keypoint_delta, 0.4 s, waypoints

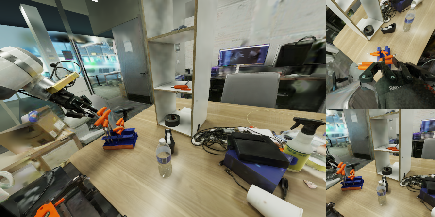R -381 217 482, 60 76 26, 2 31 -95, 30. Camera 487, -3 41 91, 100 8 0

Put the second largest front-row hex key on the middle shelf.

R439550497506493502530473511
